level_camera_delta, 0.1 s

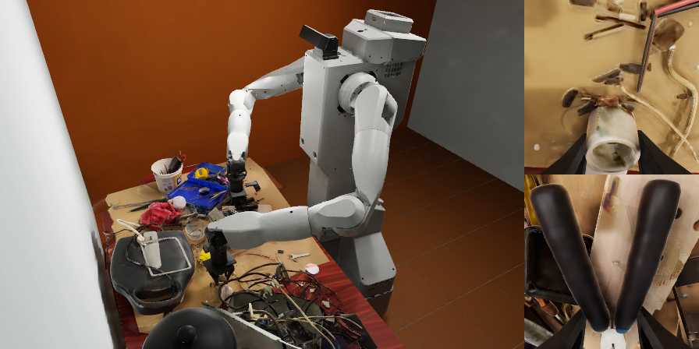R -111 1086 1345, -1 100 0, 31 0 -95, 40. L -145 1102 938, 4 100 -7, 86 0 50, 38. Camera 1134, 0 56 83, 100 0 0

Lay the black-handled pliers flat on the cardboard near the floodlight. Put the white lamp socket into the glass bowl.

R504503501500500500460 L500500500500500500462
